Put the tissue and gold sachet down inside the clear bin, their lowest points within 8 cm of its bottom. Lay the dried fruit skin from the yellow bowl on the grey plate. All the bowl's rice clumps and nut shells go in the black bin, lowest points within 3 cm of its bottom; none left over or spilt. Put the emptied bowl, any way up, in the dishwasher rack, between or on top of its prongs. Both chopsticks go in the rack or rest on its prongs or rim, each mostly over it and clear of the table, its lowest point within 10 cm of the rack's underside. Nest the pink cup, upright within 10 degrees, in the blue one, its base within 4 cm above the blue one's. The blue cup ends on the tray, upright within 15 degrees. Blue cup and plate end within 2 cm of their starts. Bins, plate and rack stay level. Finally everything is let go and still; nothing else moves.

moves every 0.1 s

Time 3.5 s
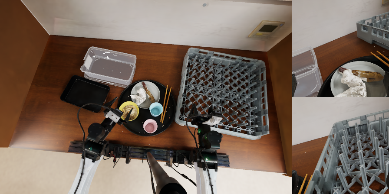C571 R574682302510512599596526487093 L475677304556506583581519444093

R492500497495500500500
R483500494489500500500
R473491490484501500500
R473477488483505500500
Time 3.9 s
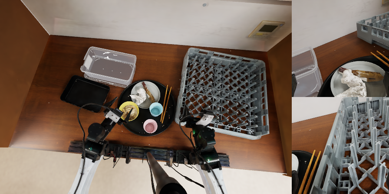C571 R563688299500534594597522492093 L475677304556506583581519444093

R471476486478509500500
R470477485476513501500
R465474487476515504500
R458472490477515507500
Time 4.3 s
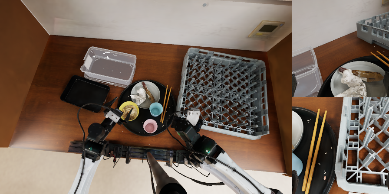C571 R551688291505566575599506489093 L475677304556506583581519444093

R449474491476514511500
R442480489473512512500
R437486485470509512500
R434489481467507512500
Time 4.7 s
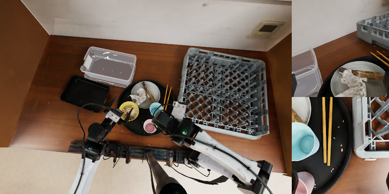C571 R533683287513589543597498476093 L475677304556506583581519444093

R440492481470505511500
R447494481473503510500
R458494484478502508500
R464493486482501507500
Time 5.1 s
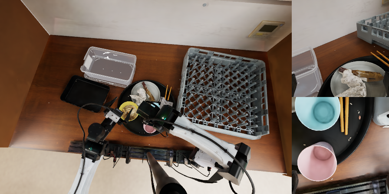C571 R521683283510598518596495474093 L475677304556506583581519444093

R475493491489501506500
R484494495495500505500
R491494497499500504500
R493494499
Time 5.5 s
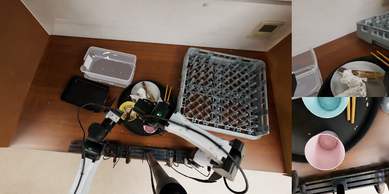C571 R516683280507599508596495474093 L475677304556506583581519444093

R494494500
R494493500
R495494501
R497497501
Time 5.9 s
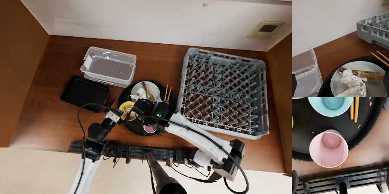C571 R514681280505599509596497474093 L475677304556506583581519444093

R499499500
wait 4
R502507498499500502500
R504515496498500505500
R508524493496500506500
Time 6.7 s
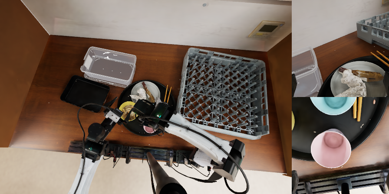C571 R514684280503600508596499474093 L475677304556506583581519444093

R511527490495499507500
R512528491496499509486
R512531491496499509486
R509536492496499507476
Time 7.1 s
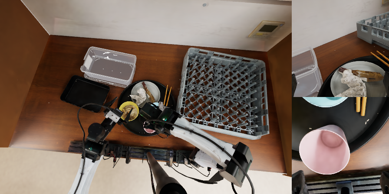C571 R515694277494600505596507473075 L475677304556506583581519444093

R506541494496498505482
R505538495497499503468
R506533496498499501476
R506521497498499499489
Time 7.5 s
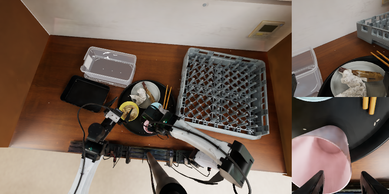C571 R515704276489599503596512474038 L475677304556506583581519444093

R507514498
R506509499
R506508499
R506508499
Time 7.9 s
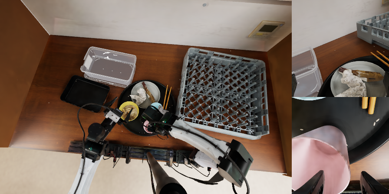C571 R515705276490599503596511474038 L475677304556506583581519444093

R506508499
R505507500
R504504500
R502502500
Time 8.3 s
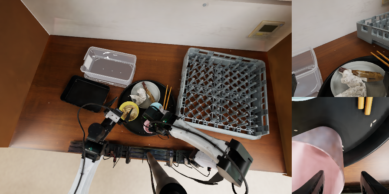C571 R516707276490600502596510474038 L475677304556506583581519444093

hold
hold
hold
R500500500500501500462
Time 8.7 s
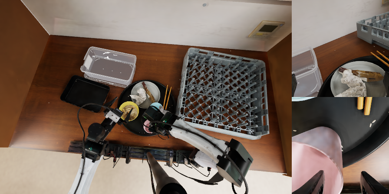C571 R517707276491600502596510474038 L475677304556506583581519444093

R500500500500501500462
R500500500500501500487
hold
hold
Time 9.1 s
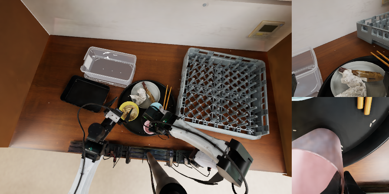C571 R517707276490600501596510474004 L475677304556506583581519444093

hold
R500487500
R500474500
R497446501
R492423503503500504496
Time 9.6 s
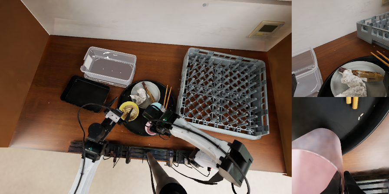C571 R519699274496600497596503474004 L475677304556506583581519444093

R489419509505500507496
R490425511506500508496
R500452525504500505496
R507473540503499504496
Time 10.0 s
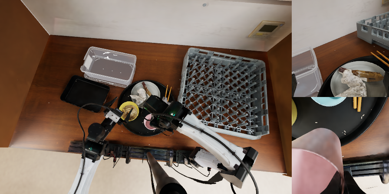C571 R518679280491600502595509471004 L475677304556506583581519444093

R515494553502498502496
R518504557500495501496
R514503547501493501496
R506499537502492502496
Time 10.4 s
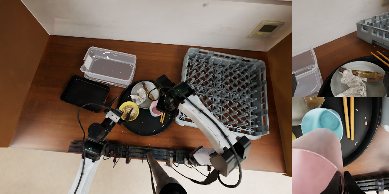C571 R526682297493600499595507468004 L475677304556506583581519444093

R499494520503492503496
R496492512503494503496
R495492506503496503496
R495492506503497503496
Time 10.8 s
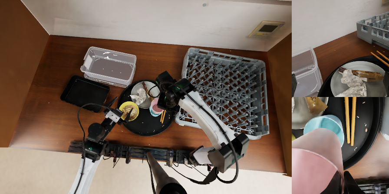C571 R526682299492600500596507472004 L475677304556506583581519444093

R495492506502498503496
R495493505502498502496
R496494504
R498497501
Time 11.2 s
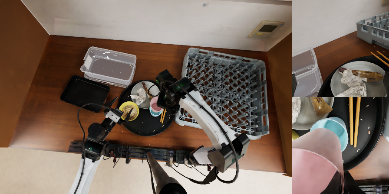C571 R525681301490600502596510474004 L475677304556506583581519444093

hold
hold
hold
hold
R502509497
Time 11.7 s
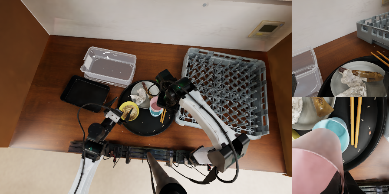C571 R525680301490599502596510474004 L475677304556506583581519444093

R504519496498500499496
R505534494
R506544492497500498496
R507545492497500498496
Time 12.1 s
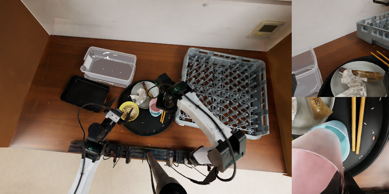C571 R524688301490599502596511474004 L475677304556506583581519444093

R507542491497500498496
R507533492497501498496
R507527493498501498496
R507518494498501498496
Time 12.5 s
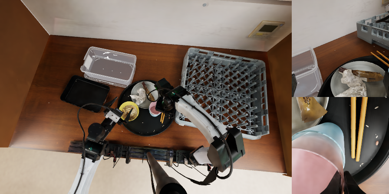C571 R525699300489599501596511475004 L475677304556506583581519444093

R507513494498501498496
R507509495498501498496
R507509495498501498496
R507508494498501497532
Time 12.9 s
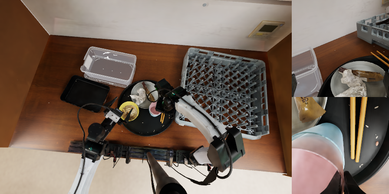C571 R525700300489599501596511475010 L475677304556506583581519444093

R507508494498501497533
R506506495498501498520
R504504497
R502502499
